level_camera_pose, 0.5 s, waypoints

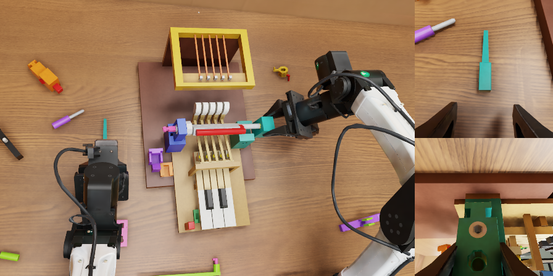R 316 751 265, -59 80 -9, 13 -1 -99, 34. L -41 811 171, -5 71 71, 100 0 7, 49. Camera 860, 22 93 28, 97 -23 0
R579688316441580491513499401034 L490703293495571571600500507049

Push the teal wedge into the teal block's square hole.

R577682315450586494511500401000 L490703293495571570600500507049
